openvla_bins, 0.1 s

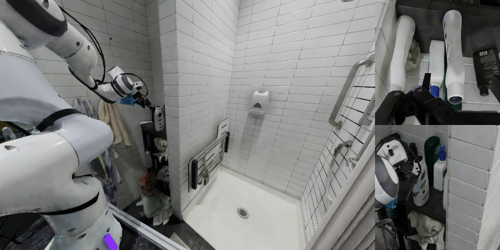R -316 -137 927, 34 53 78, -86 -17 49, 76. Camera 544, 0 -94 -34

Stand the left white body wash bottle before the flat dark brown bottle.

133 129 140 131 125 126 214
